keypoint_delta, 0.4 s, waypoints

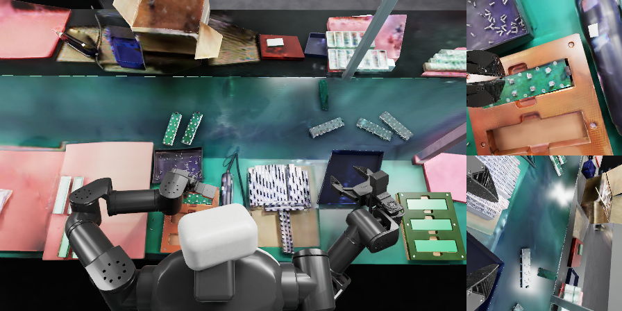R 396 1100 349, -33 56 76, 92 1 39, 92. L -212 1284 309, -7 100 2, -31 0 -95, 4. Camera 1337, -1 94 35, 100 1 0

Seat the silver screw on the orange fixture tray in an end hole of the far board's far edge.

L500497500502501503499501495
